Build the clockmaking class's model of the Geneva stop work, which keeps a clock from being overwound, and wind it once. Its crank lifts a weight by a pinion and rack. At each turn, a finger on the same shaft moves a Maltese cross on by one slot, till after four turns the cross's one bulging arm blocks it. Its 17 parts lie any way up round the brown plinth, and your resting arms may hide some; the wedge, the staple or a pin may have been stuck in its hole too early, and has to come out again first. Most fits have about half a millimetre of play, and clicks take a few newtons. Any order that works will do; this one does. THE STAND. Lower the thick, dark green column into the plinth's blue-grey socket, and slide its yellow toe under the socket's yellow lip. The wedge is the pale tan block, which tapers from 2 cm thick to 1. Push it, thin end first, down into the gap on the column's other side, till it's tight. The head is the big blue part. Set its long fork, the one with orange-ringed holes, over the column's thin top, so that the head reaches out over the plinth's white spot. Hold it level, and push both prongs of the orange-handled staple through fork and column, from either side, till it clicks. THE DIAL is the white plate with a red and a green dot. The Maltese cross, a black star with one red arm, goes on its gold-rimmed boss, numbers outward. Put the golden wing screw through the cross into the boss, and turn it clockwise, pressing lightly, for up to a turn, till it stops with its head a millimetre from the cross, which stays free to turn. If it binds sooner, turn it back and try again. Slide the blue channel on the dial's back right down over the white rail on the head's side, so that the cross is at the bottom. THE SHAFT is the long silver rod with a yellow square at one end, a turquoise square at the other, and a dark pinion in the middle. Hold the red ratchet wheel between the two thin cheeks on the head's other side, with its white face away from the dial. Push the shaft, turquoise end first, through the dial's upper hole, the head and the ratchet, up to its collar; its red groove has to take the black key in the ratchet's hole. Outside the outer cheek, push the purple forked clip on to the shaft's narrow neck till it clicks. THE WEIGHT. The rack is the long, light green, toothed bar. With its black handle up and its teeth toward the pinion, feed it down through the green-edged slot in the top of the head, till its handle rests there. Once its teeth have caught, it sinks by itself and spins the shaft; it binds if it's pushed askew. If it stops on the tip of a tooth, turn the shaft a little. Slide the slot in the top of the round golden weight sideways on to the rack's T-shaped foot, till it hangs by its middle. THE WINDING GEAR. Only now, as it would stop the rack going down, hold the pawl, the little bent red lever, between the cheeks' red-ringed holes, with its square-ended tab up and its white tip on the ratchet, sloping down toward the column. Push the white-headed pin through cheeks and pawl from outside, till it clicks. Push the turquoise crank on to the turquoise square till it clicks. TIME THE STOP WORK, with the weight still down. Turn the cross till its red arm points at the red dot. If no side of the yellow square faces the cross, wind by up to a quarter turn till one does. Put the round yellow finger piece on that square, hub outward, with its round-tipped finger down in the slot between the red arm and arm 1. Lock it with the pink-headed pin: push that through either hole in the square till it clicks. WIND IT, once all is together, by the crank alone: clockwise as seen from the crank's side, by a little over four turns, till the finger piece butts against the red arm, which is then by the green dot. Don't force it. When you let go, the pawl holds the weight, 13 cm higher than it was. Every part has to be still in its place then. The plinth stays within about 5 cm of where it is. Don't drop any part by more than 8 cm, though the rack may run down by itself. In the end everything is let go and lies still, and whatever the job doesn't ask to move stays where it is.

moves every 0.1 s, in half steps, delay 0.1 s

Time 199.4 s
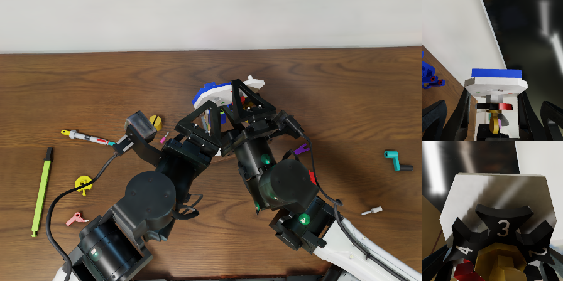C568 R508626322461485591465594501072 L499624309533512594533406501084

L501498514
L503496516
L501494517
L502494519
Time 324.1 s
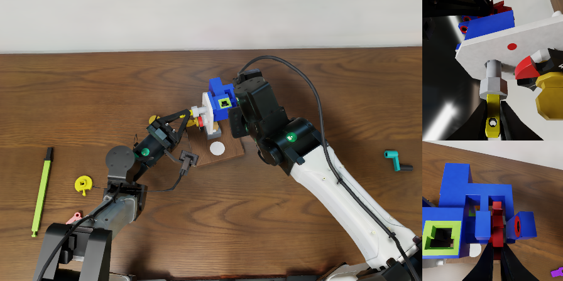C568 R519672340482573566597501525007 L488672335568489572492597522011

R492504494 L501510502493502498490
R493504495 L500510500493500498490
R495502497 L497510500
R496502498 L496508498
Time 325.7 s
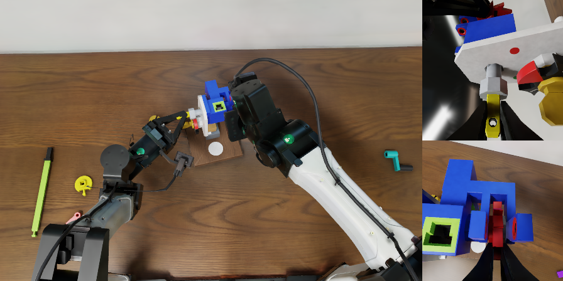C568 R517673338478574564596503529007 L487673335570491571493598519011

R511496507503506497493 L492502499
R509496505 L492502499
R509496505 L492502499
R509496505 L494502499
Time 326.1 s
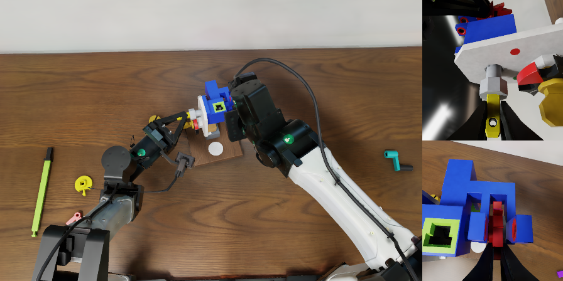C568 R517673338478574564596503529007 L487673335569491572494598519011

R508496506 L494502499
R509496505 L497500500
R508496506
R507496505
R505496503
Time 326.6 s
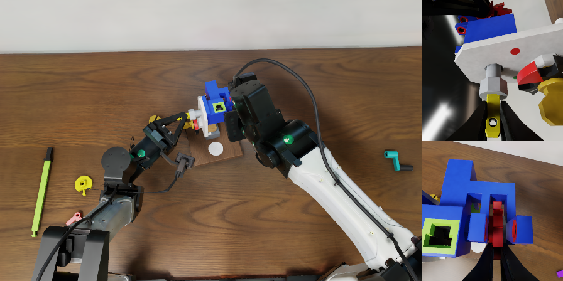C568 R517673338479574564596502529007 L486673334569491572494598519011

R504496502
R503496503
R503496503
R503496503
R503496503
R503496503
R503496503
R503496503
R503496503
R503496503
R501496502 L504500499503502500490
R501496502 L513500497504502499490
R501496502 L509500498504500499490
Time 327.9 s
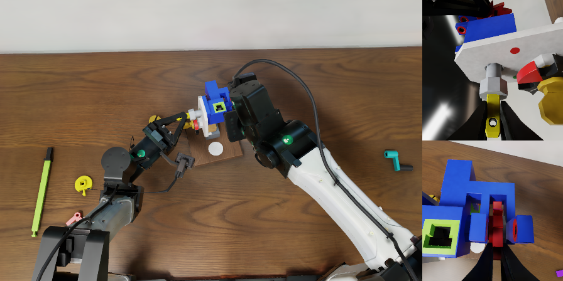C568 R517673338479574564596502528007 L486673334568490572494598519011

R501496502 L507502499503498497490
R501496502 L510504500
L511506501503500495490
L509508505502504496490
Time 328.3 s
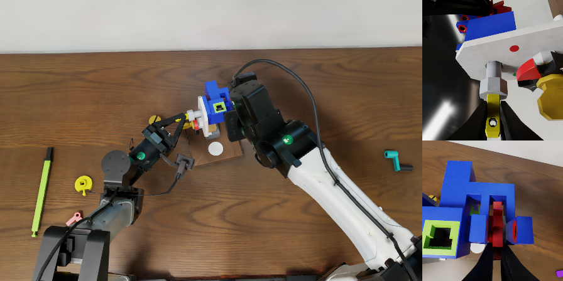C568 R517673338480574565596502528007 L486673334567489573493598521011

L509508508499506496490
L510506510496508495490
L512504511497510497490
L513502510496510498490
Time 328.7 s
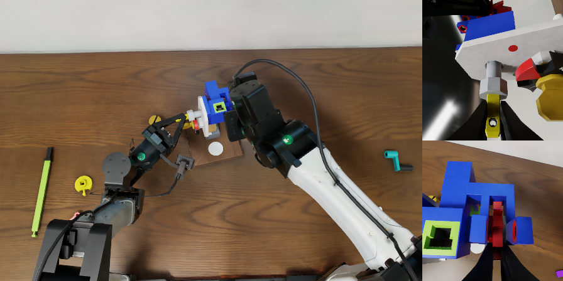C568 R517673338480573565596502528007 L486673334568487572494597523011

L514498511496512501490
L519496508494510502490
L524494504495510504490
L524494501498508504490
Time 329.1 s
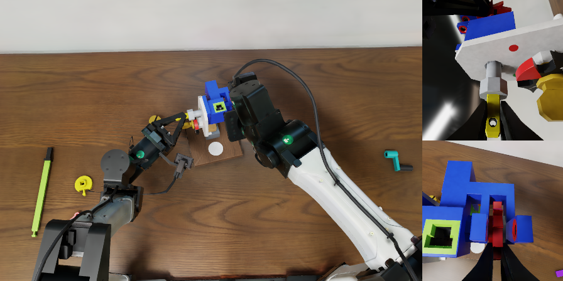C568 R517673338480574565596502528007 L486673334569488571494598521011

L526494497501506504490
L520494496503502503490
L516496497503500503490
L509498498503498500490
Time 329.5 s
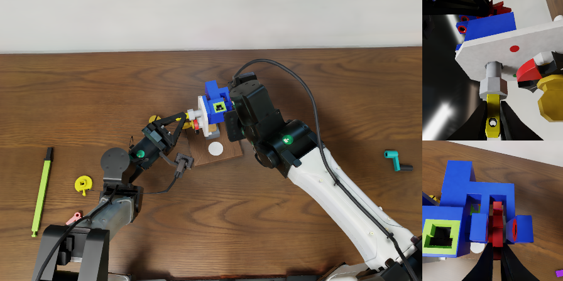C568 R517673338480574565596502528007 L486673334569490572494598520011

L504502499503496497490
L504504499
L510506500502502496490
L514508504502506496490
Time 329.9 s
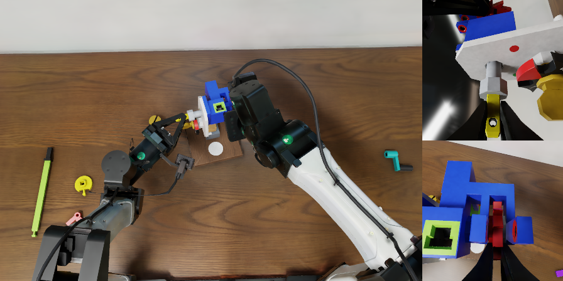C568 R517673338480574565596502528007 L486673334567489573494598521011

L515508506501508494490
L516506507497510497490
L516504507496512498490
L518502509494512499490
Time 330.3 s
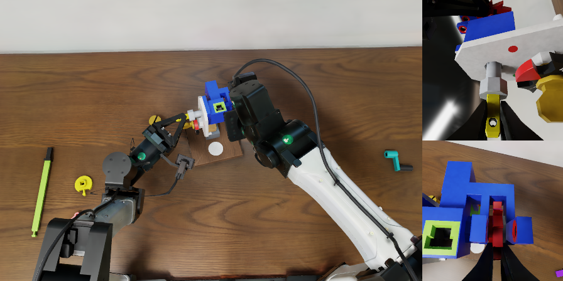C568 R517673338480574565596502528007 L486673334568487572494597523011

L519498508496514501490
L522498505496512501490
L524496501497510503490
L523498499497506500490
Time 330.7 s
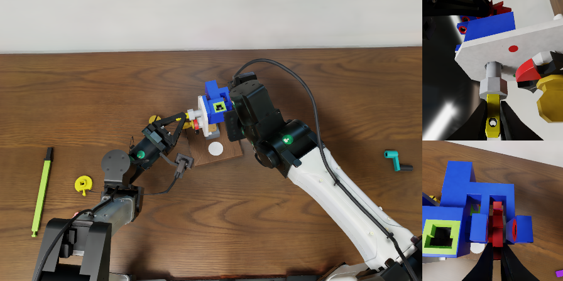C568 R517672338480574565596502528007 L486673334569488572494597522011

L518500500
L516500500
L516500500
L517500499
L517500499
L517500499
L516500500
L516500500
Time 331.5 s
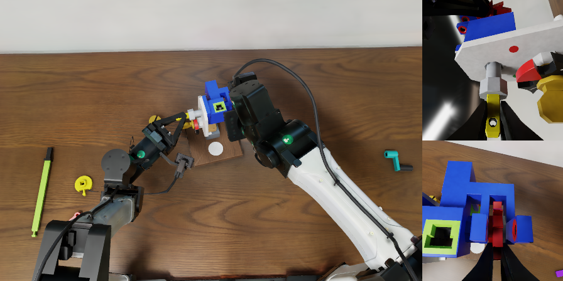C568 R517672338480574565596502528007 L486673334569488572494598521011

L513500500
L510500500
L507500499
L507500499
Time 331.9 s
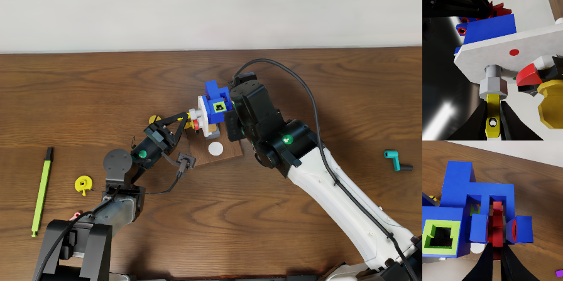C568 R517672338480574565596502528007 L487673335569488572495598521011

L507500499
L504500499
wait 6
L506500501500500500490
L508500504
L511500507500498500490
L513498510498496501490
L512498508
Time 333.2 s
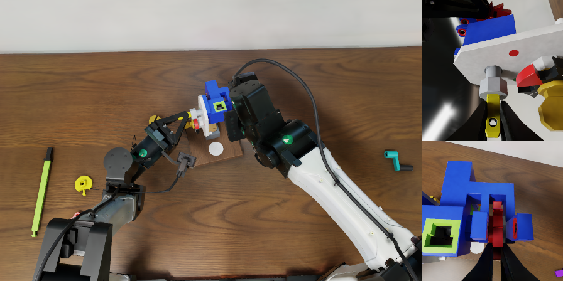C568 R517672338480573565596501528007 L488673335569488571494597522011

L511500507
R496502498 L508502504
R495502497 L508502504495496497490
R495502497 L508502504495496497490
R496502498 L508502504495496497490
R496502498 L508502504495496497490
R496502498 L508504504495496497490
R496502498 L508504504495496497490
R496502498 L507502505495496497490
R496502498 L507502505495496497490
R496502498 L508502504495496497490
R496502498 L508504504495496497490
R496502498 L507500502494498499490
R496502498 L507498502493498501490
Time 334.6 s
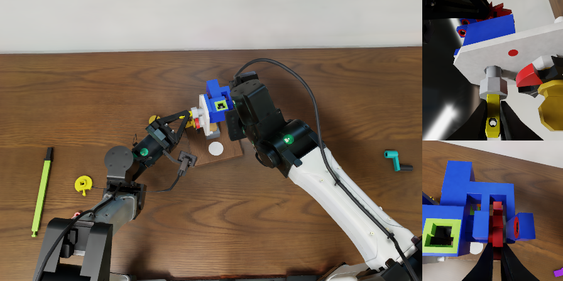C568 R518672338481573565596501527007 L488673335570488571493597523011

R496502498 L506500501494496499490
R496502498 L502500499497494500490
R496502498 L502504499499492498490
R496502498 L502508499499492496490
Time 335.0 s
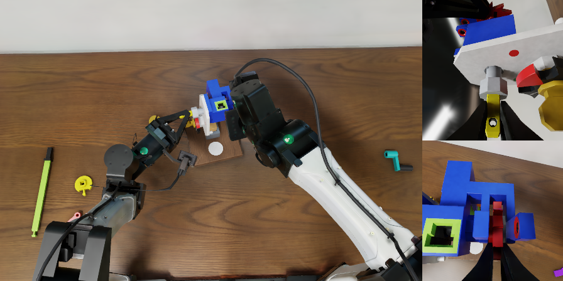C568 R518672338481573565596501527007 L488673335570490571493598521011

R496502498 L501510502499494496490
R496502498 L499512506498496494490
R497502497 L499510508496500495490
R497502497 L499508508495502497490
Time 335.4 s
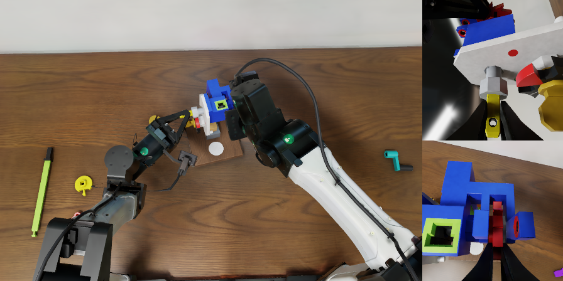C568 R518672339480573565596502527007 L488673336570488571493597524011

R497502497 L502506509493502498490
L505502509492502499490
L508498506491502502490
L513496503493500504490
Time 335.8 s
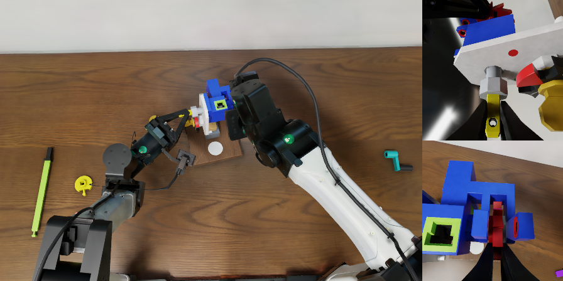C568 R518672339480573565596502527007 L488672336571489569493597522011

L513496497495498504490
L513496494498494504490
L508496491503492503490
L504498492504490502490
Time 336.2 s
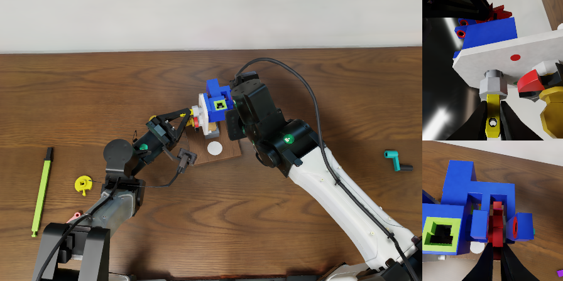C568 R517672338480573565596503527007 L489672336571492570493598518011

L501502489506488501490
L498506488506488498490
L496508493505490496490
L496510498502494496490
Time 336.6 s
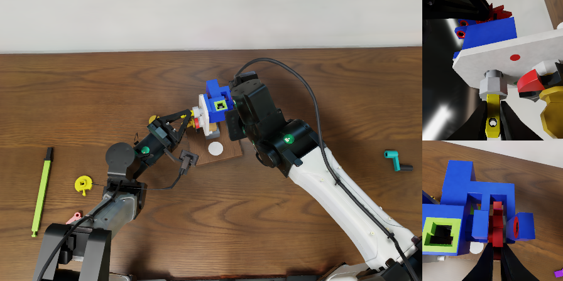C568 R517672338479573565596502529007 L489673336569491571493598519011

L494508499502496496490
R504500502 L496508501502498496490
R504500502 L494508502499500498490
R504500502 L495506504496502498490
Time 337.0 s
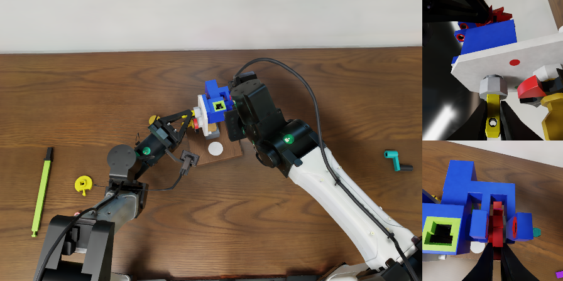C568 R517672338479574564596502529007 L489673336570488570494597522011

R504500502 L495502507494502499490
R504500502 L496498508494502502490
R504500502 L500498503
L502496499497496503490
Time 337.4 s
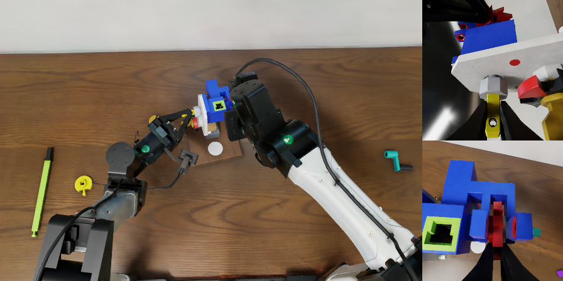C568 R517672338479573565596503528007 L489673336572489569494598521011

L499498496498494501490
L496500495500492500490
L498502494500492500490
L499502496500494500490
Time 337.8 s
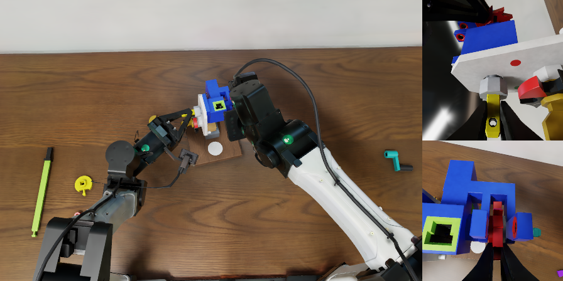C568 R517672338479573565596503528007 L489673336572490569494598520011

L498502494500494500490
L498502494500494500490
L498502494
L498502494500494500490
L498502494500494500490
L498502494500494500490
L498502494500494500490
L498502494
L498502494500494500490
L498502494500494500490
L498502494500494500490
L503502497
L506502501
L507502502499496498490
L509502505
L513502503
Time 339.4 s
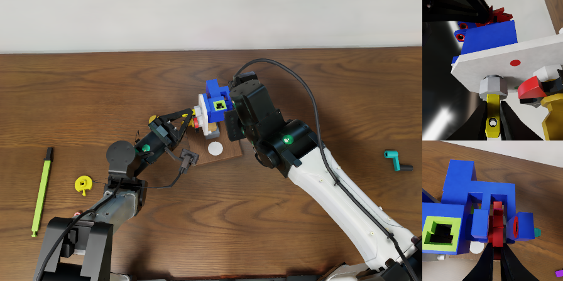C568 R517672338480573565596502528007 L490673336571490569494598520011

L517502502499500498490
L520504499
L523504499497502497490
L522504498
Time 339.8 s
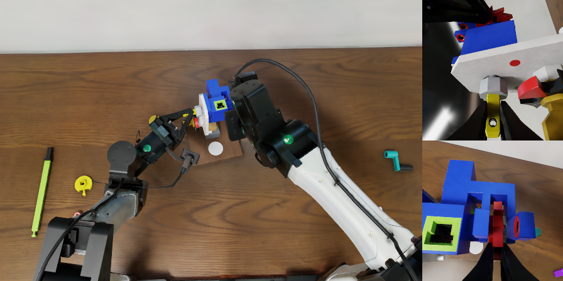C568 R517672338481573565596501528007 L490673337571490570493598521011

L518504500
R496502498 L510504502
L504504505497498497490
L501504504
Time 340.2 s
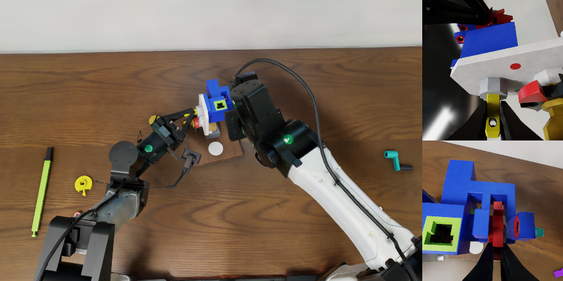C568 R517672338480573565596501528007 L491673337571490570494598521011

L498502504
L494502508496494498490
L494502508496494498490
L495502507497494497490
L495502507497496497490
L495502507497496497490
L495502507497496497490
L495502507497494497490
L495502507497494497490
L495502507497496497490
L495502507497496497490
L497502505497496497490
L495502507497494497490
L495502507497494497490
L495502507497496497490
L493502504
L490502503496496498490
L487502503496494498490
L484502503497494497490
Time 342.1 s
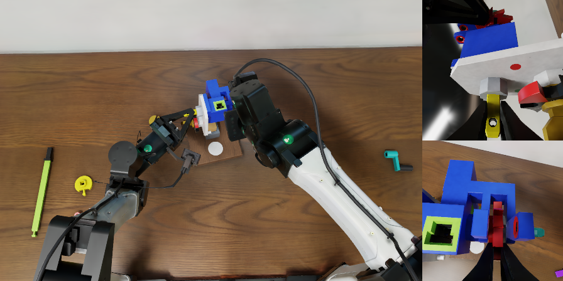C568 R517672338480573565596502528007 L491673337571490570494598521011

L487502503499494498490
L488502502499494498490
L488502502499494498490
L488502502499494498490
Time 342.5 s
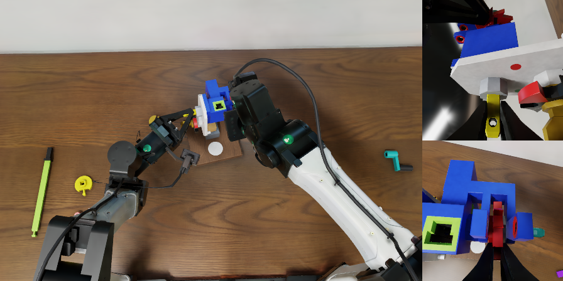C568 R517672338479573565596503528007 L490673337571490569494598520011

L487502503499494498490
L488502505499494498490
L488502505499494498490
L488502505499492498490
L488502505499492498490
L488502505499494498490
L490502503499494498490
L490502503499494498490
L488502505499492498490
R502500499 L488502502499494498490
R497500497 L488502502500494497490
R496500495 L489502499500494497490
R495502494502502499493 L489504499502494496490
R494502492 L492504496503494497490
R492502491503502500493 L493504495502496496490
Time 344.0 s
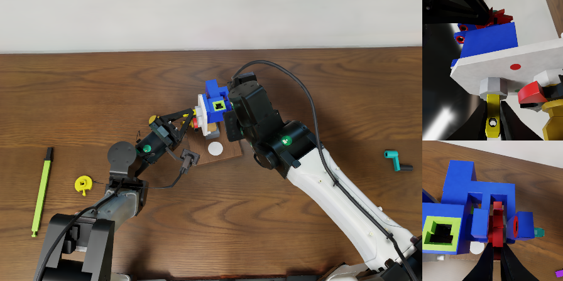C568 R517672338481573566596501527007 L490673337571489569495598521011

R491502489 L496504493
R493502488 L495504491502496496490
R493502488 L495504491
R491502486498502501493 L497504490502498496490
